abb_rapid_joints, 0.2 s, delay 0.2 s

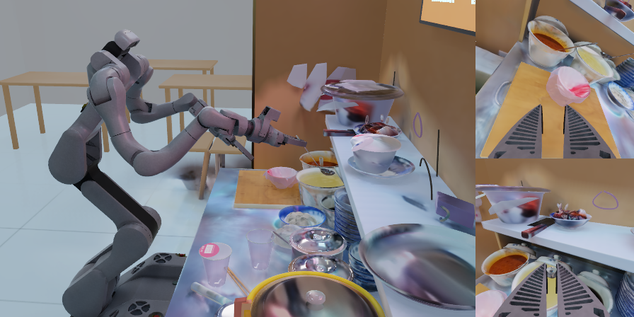R joints -30 -12 -7 -118 9 -65 22, 709 -61 300, 80 48 -36, 51 -86 0, 16. L joints 78 31 -20 -134 -84 51 29, 486 246 122, 75 -26 -61, 4 -90 44, 41. Camera 656 -1757 849, -11 93 -34, 99 11 0
T_ROB_R: MoveAbsJ [-29.7,-12.4,-7.0,-117.5,9.2,-65.0,22.2], vmax, fine, tool0;
T_ROB_R: g_MoveTo 16.2;
T_ROB_L: MoveAbsJ [78.0,31.1,-20.0,-134.2,-84.1,51.1,29.1], vmax, fine, tool0;
T_ROB_L: g_MoveTo 40.8;

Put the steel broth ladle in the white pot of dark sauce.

T_ROB_R: MoveAbsJ [-29.6,-11.3,-3.0,-114.8,7.2,-64.5,17.8], vmax, fine, tool0;
T_ROB_R: g_MoveTo 0.0;
T_ROB_L: g_MoveTo 42.3;
